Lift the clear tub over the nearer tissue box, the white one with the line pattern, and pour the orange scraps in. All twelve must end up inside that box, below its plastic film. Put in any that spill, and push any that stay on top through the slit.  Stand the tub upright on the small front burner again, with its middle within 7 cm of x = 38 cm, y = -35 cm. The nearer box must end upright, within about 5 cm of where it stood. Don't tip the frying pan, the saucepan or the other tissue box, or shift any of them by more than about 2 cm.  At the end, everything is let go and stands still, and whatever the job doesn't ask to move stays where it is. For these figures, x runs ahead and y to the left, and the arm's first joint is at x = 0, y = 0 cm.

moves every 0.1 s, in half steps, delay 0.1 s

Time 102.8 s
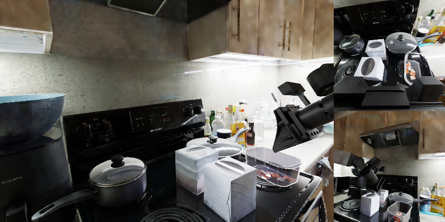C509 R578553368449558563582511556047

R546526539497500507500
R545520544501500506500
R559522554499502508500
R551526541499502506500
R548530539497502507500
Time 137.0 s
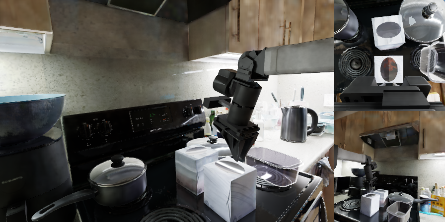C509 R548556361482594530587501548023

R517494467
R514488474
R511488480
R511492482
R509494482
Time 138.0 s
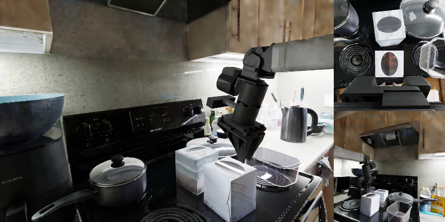C509 R550555357483594529587501549023

R500504500
R500504500
R500504502
hold
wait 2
R503496495504500501540
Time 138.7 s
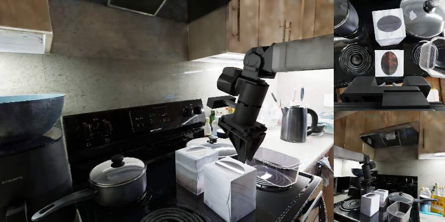C509 R550555356483594528587501549023

R505492491507500505540
R513478480518500511538
R513460478531500520517
R511446480540498524500
R506440487545498528500
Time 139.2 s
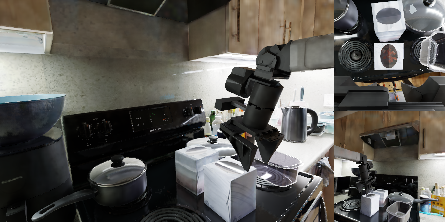C509 R555555349482593531587501549074

R496450503540498522500
R493466509531498518500
R487480520522498511500
R487490522515500508500
R487492522511500506500
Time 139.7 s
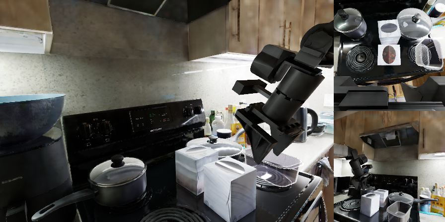C509 R557548345473585546587501549074

R489492520509500505500
R489490518509498505500
R490490516509498505500
R492492513507500505500
R493494509
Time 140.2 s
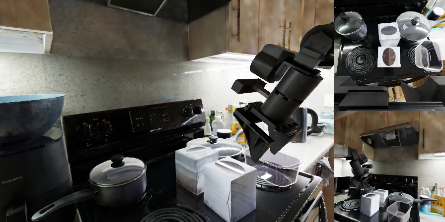C509 R556548347472583548587501549074

R497498505
hold
hold
hold
hold
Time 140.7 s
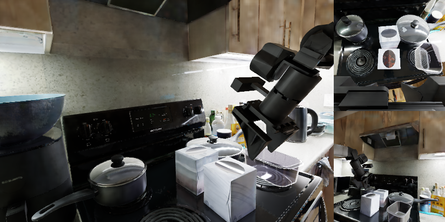C509 R555547348471581550587501549074

hold
hold
hold
hold
hold
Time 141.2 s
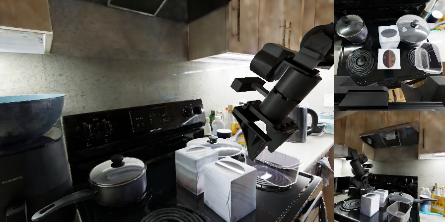C509 R555547348471582550587501549074

hold
hold
hold
hold
hold
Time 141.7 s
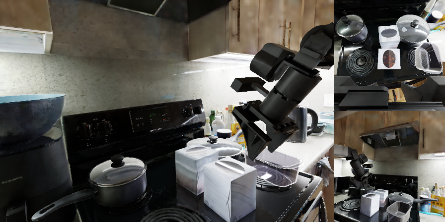C509 R555547348471582550587501549074

done
